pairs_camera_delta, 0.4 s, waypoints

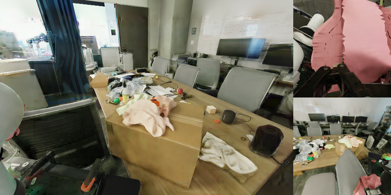R -611 48 478, -1 91 41, -33 -39 86, 47. Camera 632, 0 -89 -45

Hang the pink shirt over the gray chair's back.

position x=+4 y=+5 z=+7 rotation rx=+2.2 ry=+0.2 rz=-0.4 grip=-40
